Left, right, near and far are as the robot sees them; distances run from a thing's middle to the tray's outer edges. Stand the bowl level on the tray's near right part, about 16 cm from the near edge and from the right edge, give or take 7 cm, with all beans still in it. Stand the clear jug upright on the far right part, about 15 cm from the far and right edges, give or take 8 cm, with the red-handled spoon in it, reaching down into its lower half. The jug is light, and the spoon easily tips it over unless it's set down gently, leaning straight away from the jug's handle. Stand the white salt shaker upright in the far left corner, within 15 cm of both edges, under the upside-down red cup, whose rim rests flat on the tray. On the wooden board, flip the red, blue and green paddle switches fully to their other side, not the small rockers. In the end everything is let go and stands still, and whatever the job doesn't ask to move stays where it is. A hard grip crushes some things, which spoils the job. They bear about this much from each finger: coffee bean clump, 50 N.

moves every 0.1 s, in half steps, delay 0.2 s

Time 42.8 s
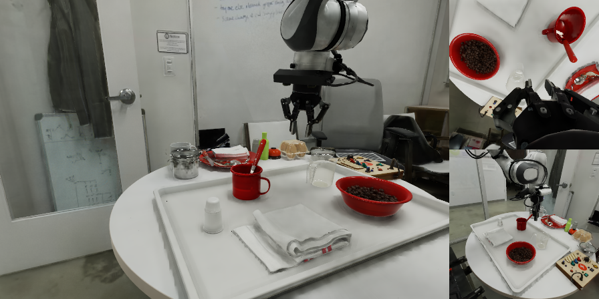C515 R553540424496599511418491557034e589423316

R442474516480514502500
R438476517480514502505
R440482515480514502505
R438484515480516502505
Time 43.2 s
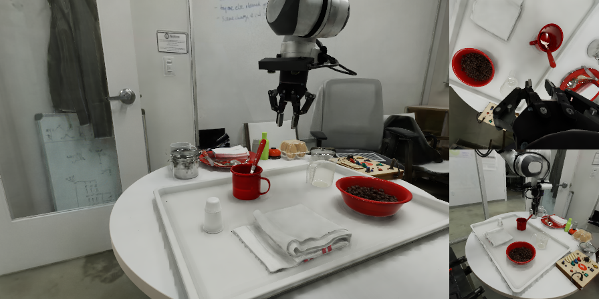C515 R543534425492600502421492561034e587426319

R443486514482514502500
R458490513485512498500
R471506509489510497500
R481518506491510497500
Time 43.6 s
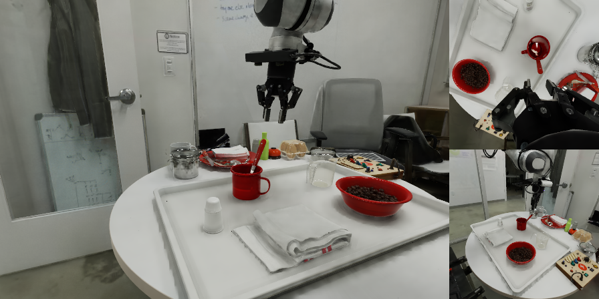C515 R533531426488599494424494565039e585430323

R488524502490510495500
R491524499492510494500
R491520499492508496500
R491518499492508496500
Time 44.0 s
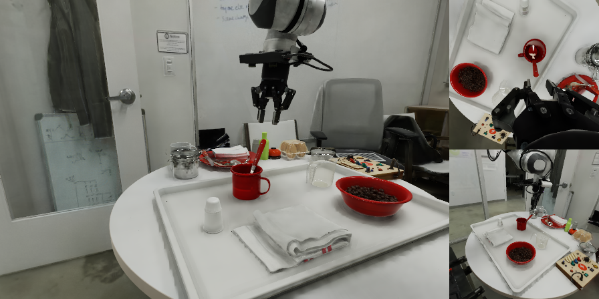C515 R530533426487599491425496566039e583433326

R491516499492508496500
R493514498494508495500
R497510499494508495500
R499506498494508495500
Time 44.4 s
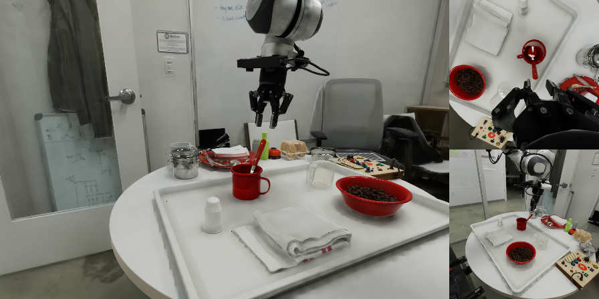C515 R528536426486599490425496566039e582435327

R500502500494508495500
R502502499494508495500
R501502497494508495500
R501502497496508495500
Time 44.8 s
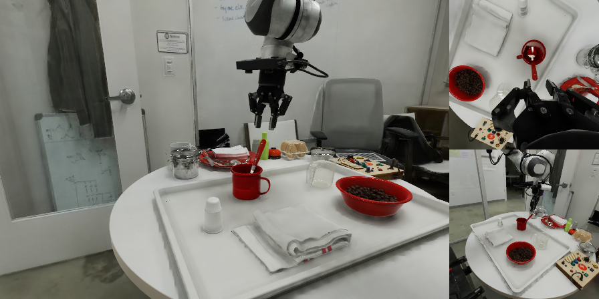C515 R528536426486599490425496566039e582435327

R501502497496506495500
hold
hold
R505500503
